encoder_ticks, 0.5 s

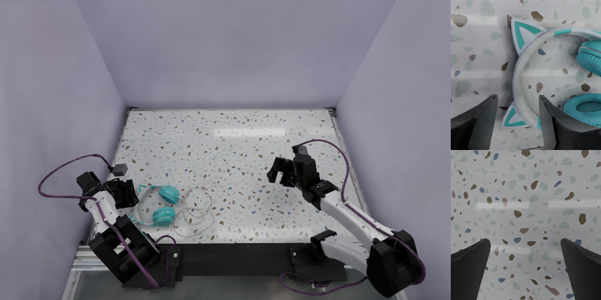R joints 22 61 33 -11 3 27, 282 -185 120, 73 23 -64, 2 -95 -32, 87. L joints 44 67 38 -41 27 36, 198 411 79, 53 -12 -84, 1 -99 14, 48. Camera -152 42 965, 55 -1 -83, -1 -100 0
2298,2741,2422,1917,2088,2355,87,2545,2806,2479,1585,2356,2458,48

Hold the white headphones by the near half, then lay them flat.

2298,2741,2422,1917,2088,2355,87,2541,2813,2452,1621,2358,2454,48
